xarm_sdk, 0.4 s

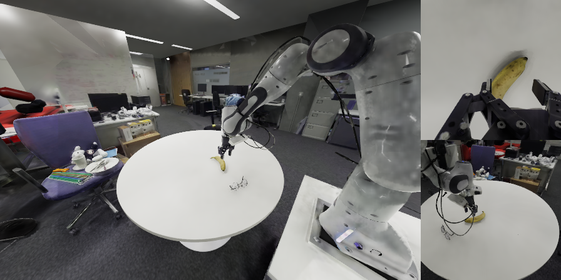R 582 -35 101, 0 1 -100, 14 99 1, 68. Camera 168 542 571, 63 -64 -44, -72 -70 0
arm.set_servo_cartesian([582.1, -35.4, 100.8, 179.3, 0.1, 172.2])
arm.set_gripper_position(655)

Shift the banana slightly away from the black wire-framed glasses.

arm.set_servo_cartesian([634.4, -66.9, 83.1, 180.2, -0.3, 146.9])
